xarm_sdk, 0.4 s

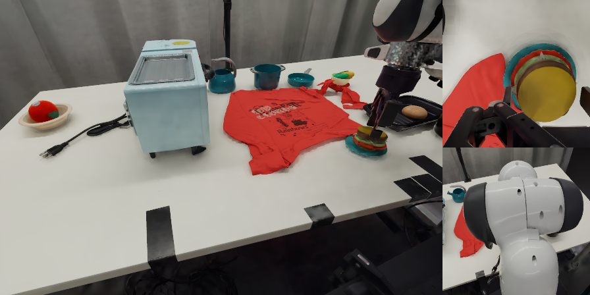R 434 -173 53, -7 12 -99, -66 73 14, 77. Camera 137 378 391, 73 -28 -62, -38 -93 -3
arm.set_servo_cartesian([434.2, -172.5, 53.0, 172.2, 1.5, -138.1])
arm.set_gripper_position(740)

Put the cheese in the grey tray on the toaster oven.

arm.set_servo_cartesian([435.7, -173.3, 53.7, 172.3, 1.6, -138.1])
arm.set_gripper_position(723)
